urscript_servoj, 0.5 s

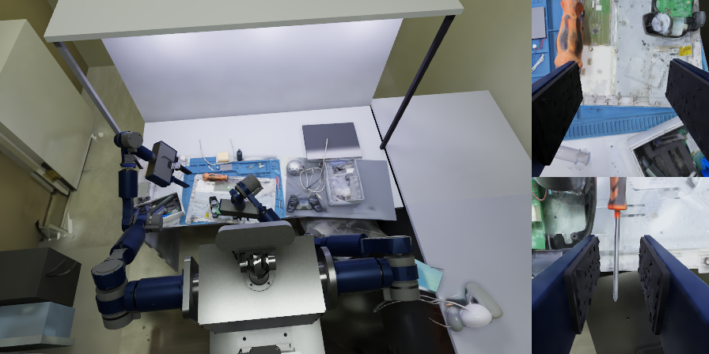R joints -69 130 58 -73 -28 106 48, 352 48 42, 17 -3 -98, -21 -98 0, 24. L joints -136 -87 96 -79 -45 119 70, 500 271 140, -6 -52 -85, -99 12 0, 54. Camera -172 -12 1258, 50 -3 -86, -9 -100 -1
servoj([-1.2015, 2.2735, 1.0154, -1.2673, -0.4953, 1.8485, 0.8424]) # right
rq_move(182) # right
servoj([-2.3658, -1.5225, 1.6789, -1.3854, -0.7787, 2.0715, 1.2260]) # left
rq_move(95) # left

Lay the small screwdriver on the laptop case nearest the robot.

servoj([-1.2113, 2.2597, 1.0257, -1.2537, -0.4870, 1.8183, 0.8429]) # right
rq_move(184) # right
